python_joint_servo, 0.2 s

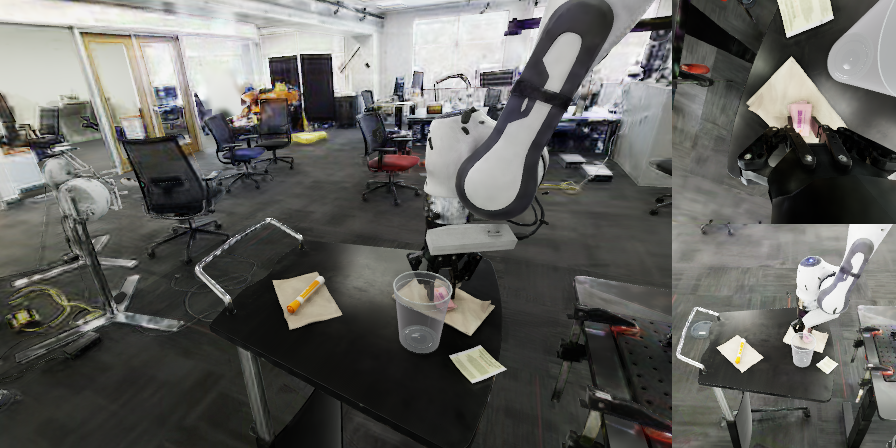R joints 2 16 -8 -146 4 163 51, 446 -54 22, -1 0 -100, 88 47 -1, 33. Camera 370 540 443, 41 -81 -42, -90 -43 -5
arm.servo_j([0.039, 0.283, -0.143, -2.553, 0.077, 2.840, 0.887])
arm.gripper.move(0.033)

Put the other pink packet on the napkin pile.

arm.servo_j([0.039, 0.283, -0.143, -2.553, 0.082, 2.840, 0.884])
arm.gripper.move(0.005)
